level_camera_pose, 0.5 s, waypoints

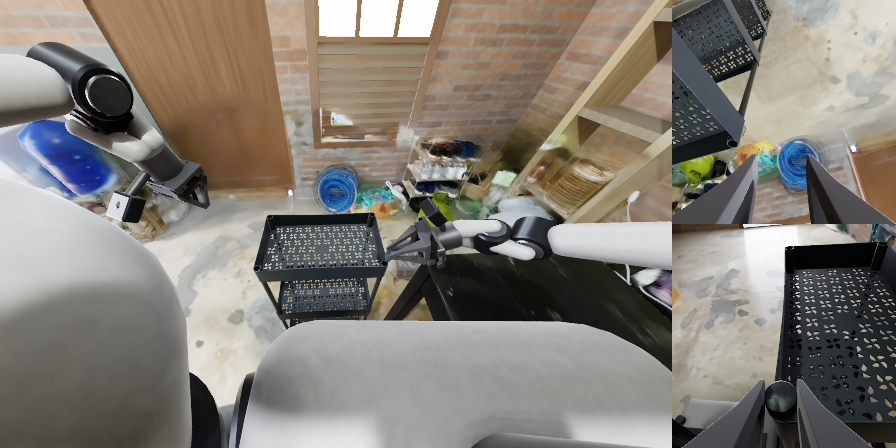R 133 372 266, -93 35 -10, -9 5 99, 19. L -295 293 339, 7 98 19, -93 0 36, 30. Base. Camera 1326, 1 73 69, 100 -2 0
R533593317407535490491505599019 L426573335507598519407500536030 B500500500

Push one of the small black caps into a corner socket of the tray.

R532594316407535490491505599000 L426573335507598520407500536032
